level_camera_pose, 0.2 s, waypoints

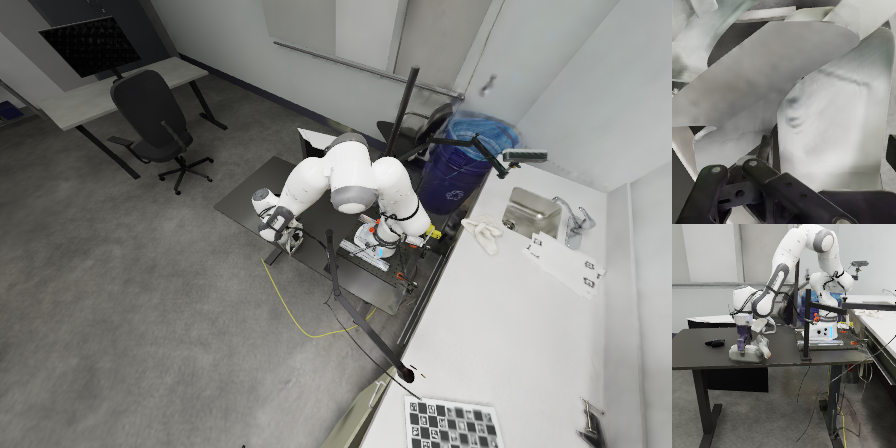R -292 931 502, 0 100 0, -72 0 -69, 88. Camera 976, 1 85 53, 100 -1 0
R427733376500600500428500431088

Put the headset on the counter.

R427735376500600500428500431088
